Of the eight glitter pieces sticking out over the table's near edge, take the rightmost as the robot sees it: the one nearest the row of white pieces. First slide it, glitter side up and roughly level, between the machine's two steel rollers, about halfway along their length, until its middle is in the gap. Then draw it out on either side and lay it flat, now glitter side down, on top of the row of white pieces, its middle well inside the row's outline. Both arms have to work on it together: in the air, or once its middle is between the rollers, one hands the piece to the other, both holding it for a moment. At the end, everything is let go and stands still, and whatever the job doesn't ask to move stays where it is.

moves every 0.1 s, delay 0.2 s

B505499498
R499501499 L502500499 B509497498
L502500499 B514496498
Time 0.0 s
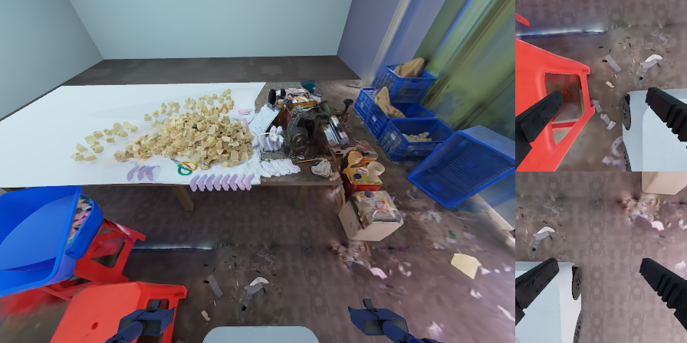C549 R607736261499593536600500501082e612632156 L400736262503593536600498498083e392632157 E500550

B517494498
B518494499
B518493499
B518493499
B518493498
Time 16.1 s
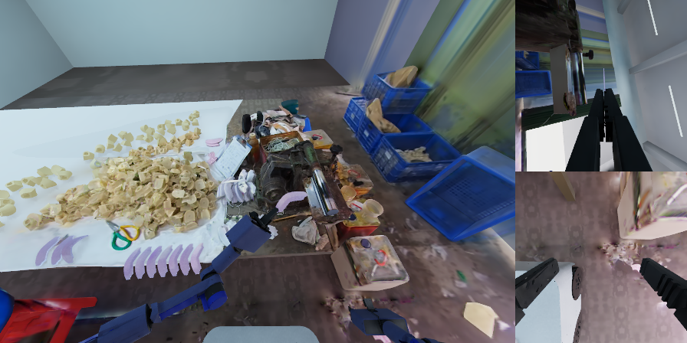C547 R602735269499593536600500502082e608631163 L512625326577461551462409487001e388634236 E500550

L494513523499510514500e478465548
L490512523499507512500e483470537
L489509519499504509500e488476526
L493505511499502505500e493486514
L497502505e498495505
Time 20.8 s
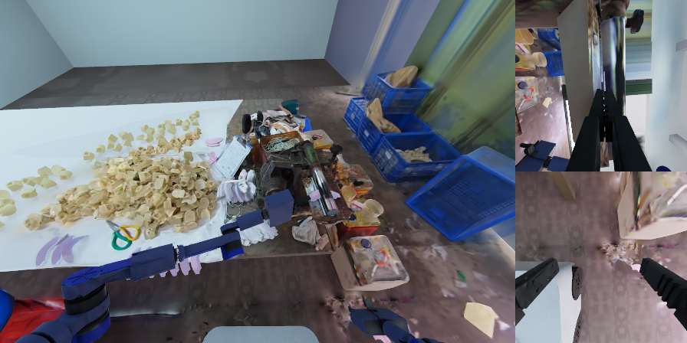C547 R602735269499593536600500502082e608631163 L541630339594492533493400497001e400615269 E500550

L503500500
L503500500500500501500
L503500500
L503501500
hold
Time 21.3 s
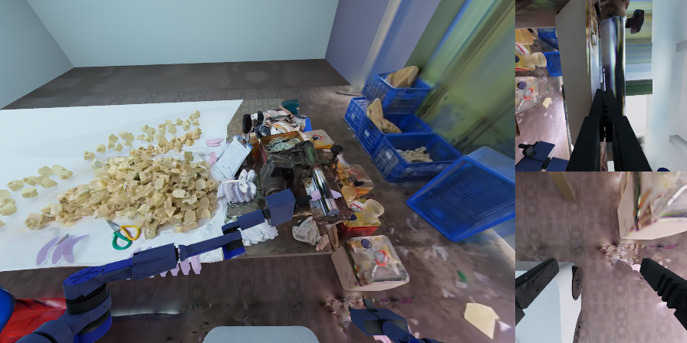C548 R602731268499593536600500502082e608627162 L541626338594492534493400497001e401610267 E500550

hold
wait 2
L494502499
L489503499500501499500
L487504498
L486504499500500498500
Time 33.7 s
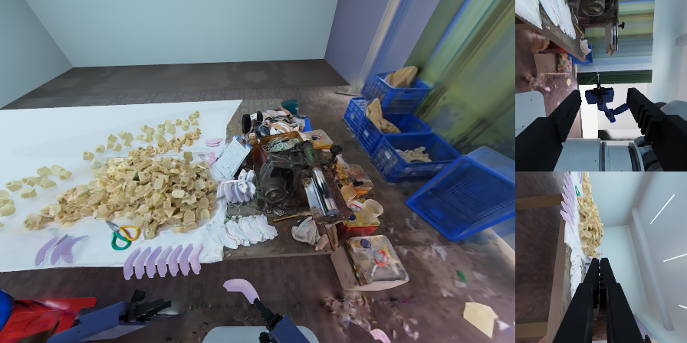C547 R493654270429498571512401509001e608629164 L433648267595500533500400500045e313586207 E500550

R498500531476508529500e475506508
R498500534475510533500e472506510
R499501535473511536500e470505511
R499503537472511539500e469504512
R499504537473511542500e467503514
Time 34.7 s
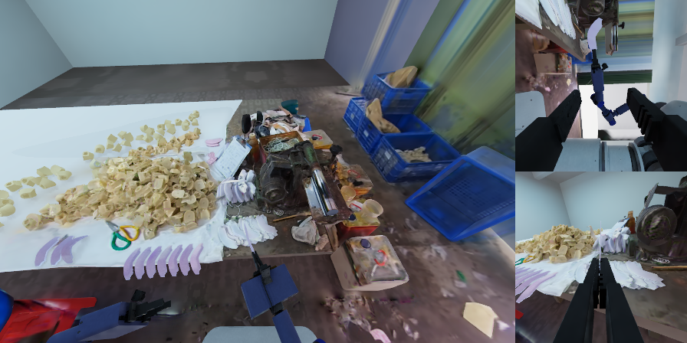C547 R492658304461505592590523537001e579633175 L433648267595500533500400500045e313586207 E500550

R493511524478512542500e471495515
R492511520480512539500e473495514
R491511517482512535500e475494513
R490510513484511531500e478494512
R491508510487509526500e482495510
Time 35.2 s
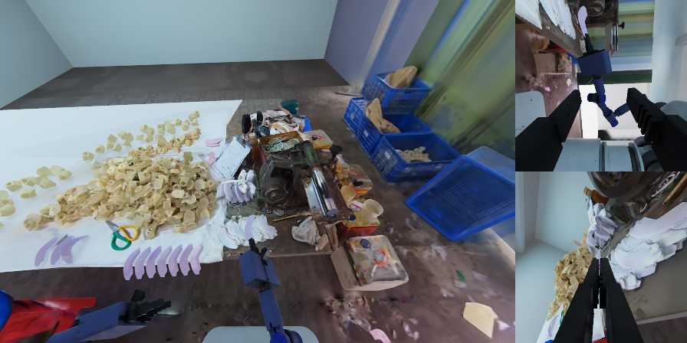C547 R488665317473520594549587495001e564631183 L433648267595500533500400500045e313586207 E500550

R492507508490507522500e486496508
R494505505493506516500e490497506
R496502503496504508500e494498504
R498501501498501503500e497499501
hold
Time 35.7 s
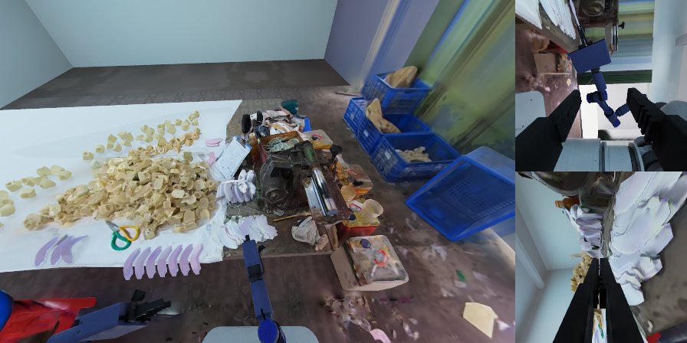C547 R485669321477528593510596473001e557629187 L433648267595500533500400500045e313586207 E500550

hold
hold
hold
R500507502e503503505
R500521505e507507515
R500523505e508507517
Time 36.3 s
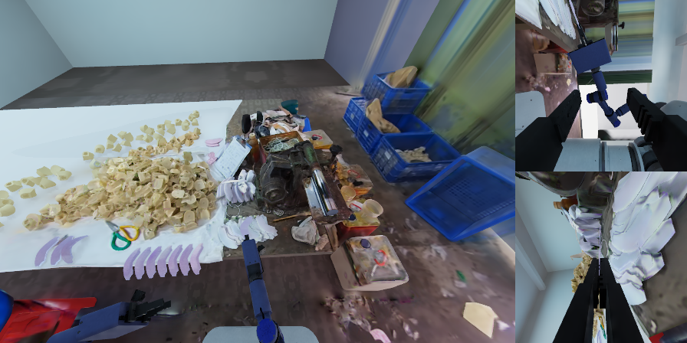C547 R484670321477529593507596472001e556629188 L433648267595500533500400500045e313586207 E500550

R501511503e505504509
R501502502
hold
hold
hold
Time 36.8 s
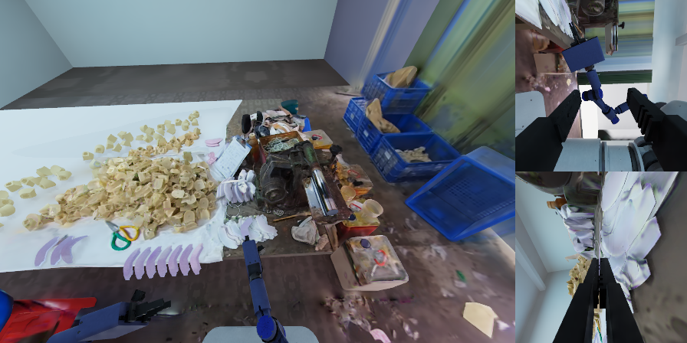C547 R484676323477529593507596472001e558631193 L433648267595500533500400500045e313586207 E500550

R500500500500500500514
R500500500500500500511
R500500500500500500505
hold
hold
hold
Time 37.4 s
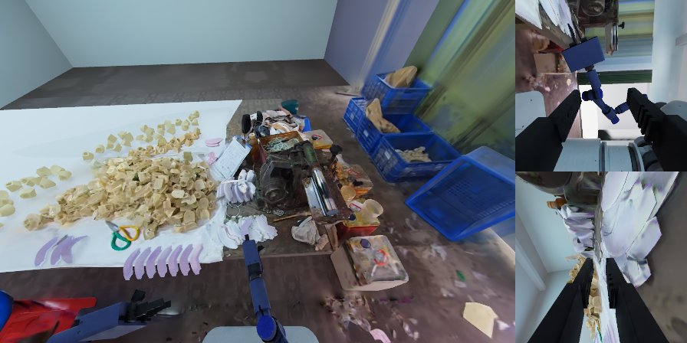C547 R484676323477529593507596472012e558631192 L433648267595500533500400500045e313586207 E500550

R502500494
R503500488
R502501491
R502501492
R503500488
R504500485
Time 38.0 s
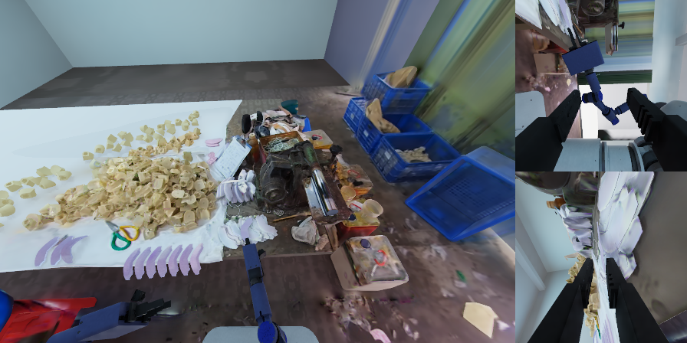C547 R485676319477530593507596471012e559631190 L433648267595500533500400500045e313586207 E500550

R503496488500500500521
R503492490500500500521
R502489491500500500510
R502490491
R502489493500500500540
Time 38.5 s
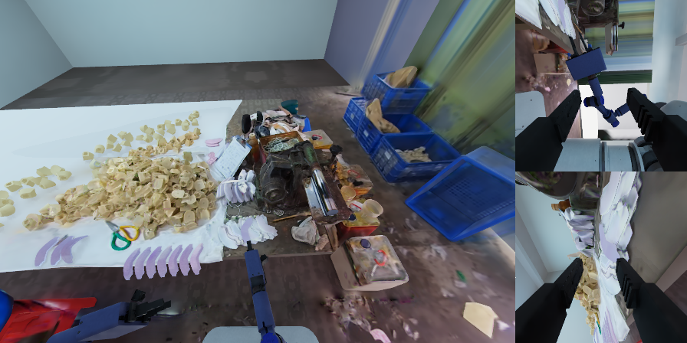C547 R487674314477529593508596472032e561630184 L433648267595500533500400500045e313586207 E500550

R501488495500500500540
R501487496500500501536
R501487495500500501519
R501487495500500500505
R501489496
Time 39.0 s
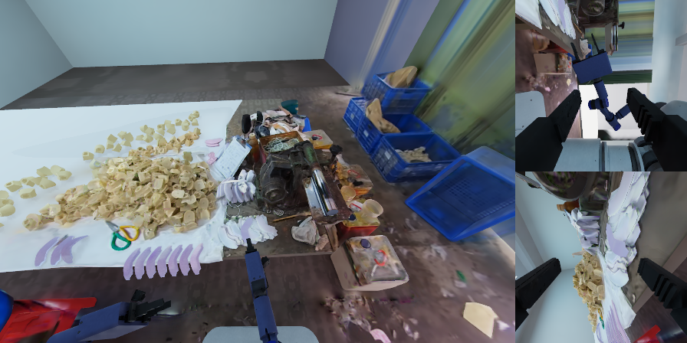C547 R488667311477529593508596472080e559628177 L433648267595500533500400500045e313586207 E500550

R501494498
hold
hold
hold
hold
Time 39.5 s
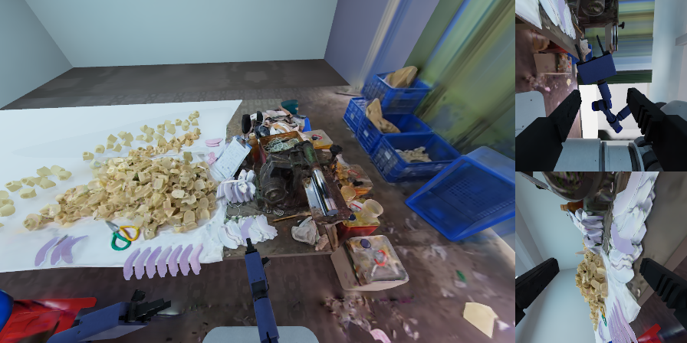C547 R488664309477529593508596472082e558626174 L433648267595500533500400500045e313586207 E500550

hold
hold
hold
hold
hold
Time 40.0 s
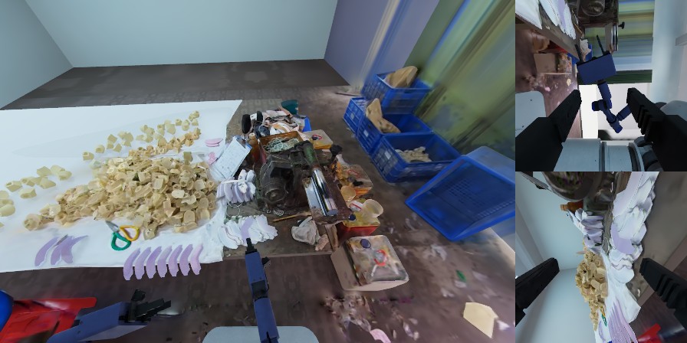C547 R488664309477529593508596472082e558626174 L433648267595500533500400500045e313586207 E500550

hold
hold
hold
hold
hold
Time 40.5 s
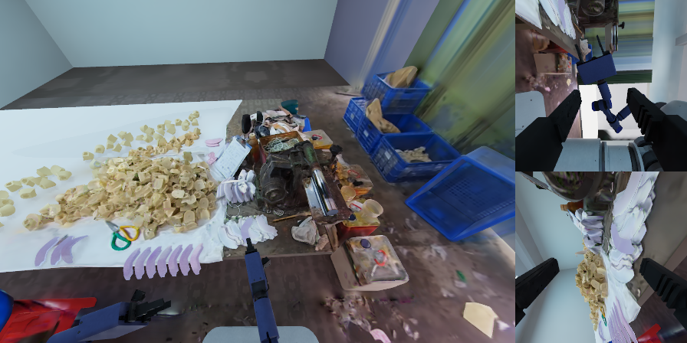C547 R488664309477529593508596472082e558626174 L433648267595500533500400500045e313586207 E500550

done
